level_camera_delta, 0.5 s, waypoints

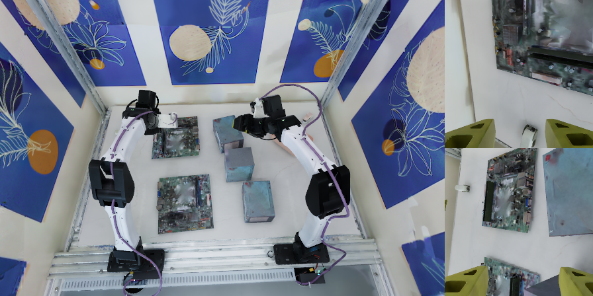R 73 775 577, -66 64 39, 73 67 15, 46. L -275 830 635, -4 85 53, 9 53 -84, 30. Camera 1002, 1 85 53, 100 -1 0

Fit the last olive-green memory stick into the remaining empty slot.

done
